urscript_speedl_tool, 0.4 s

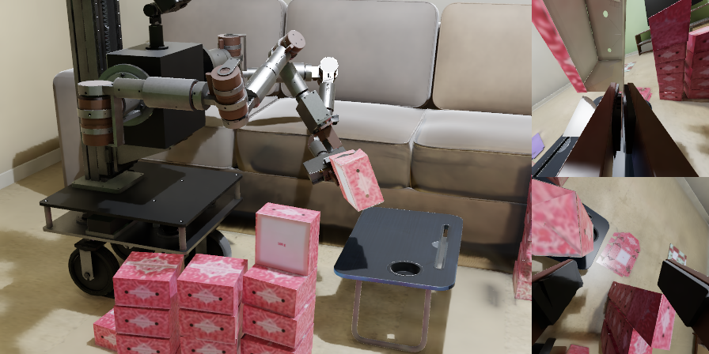R 181 502 1627, 52 78 -34, 5 -43 -90, 72. L 226 685 1852, 21 14 -97, -92 36 -15, 3. Camera 1142, 0 34 94, 100 0 0

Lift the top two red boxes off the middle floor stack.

speedl(in_tool([0.059, 0.355, 0.143, -1.02, 0.68, -0.16]), a=5) # right
rq_move(0) # right
speedl(in_tool([0.000, 0.000, 0.000, 0.00, 0.00, 0.00]), a=5) # left
rq_move(255) # left
